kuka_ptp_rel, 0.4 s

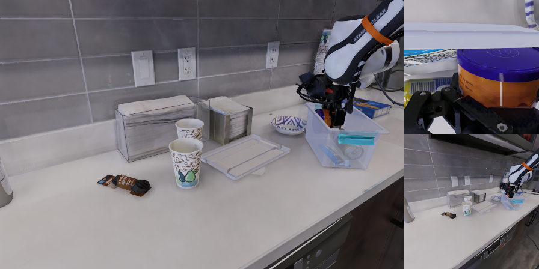R joints -18 29 5 -109 -19 148 114, 662 -176 79, 17 -18 -97, 90 -38 23, 85. Camera 34 504 404, 86 -30 -40, -33 -94 0

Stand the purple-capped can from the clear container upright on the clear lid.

PTP_REL {A1 -1.38, A2 -8.00, A3 1.17, A4 -3.23, A5 2.67, A6 -4.50, A7 -2.84}
GRIP(44.2)
